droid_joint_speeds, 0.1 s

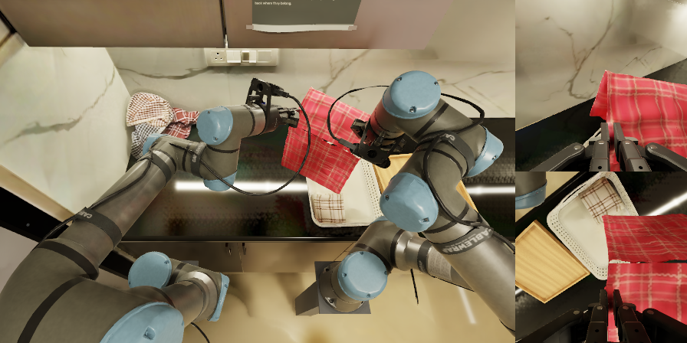R joints -43 -46 -112 -105 67 -103, 304 -299 391, 34 -16 -93, 51 86 4, 9. L joints -106 -75 -127 -13 62 1, 413 -105 389, 58 -66 -48, -63 -73 25, 9. Camera -136 2 996, 50 0 -86, 0 -100 1

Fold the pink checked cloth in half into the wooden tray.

[-0.16, 0.02, -0.03, 0.11, 0.01, -0.23, 1.00, -0.13, -0.05, 0.03, 0.10, 0.14, -0.16, 1.00]
